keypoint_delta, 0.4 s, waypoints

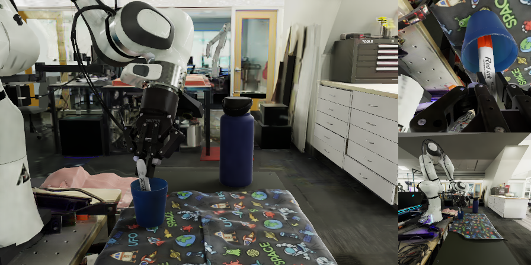R -106 208 615, -17 89 -43, 93 0 -37, 20. Camera 325, 0 21 98, 100 0 0

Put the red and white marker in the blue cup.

R500499500472501511530501490
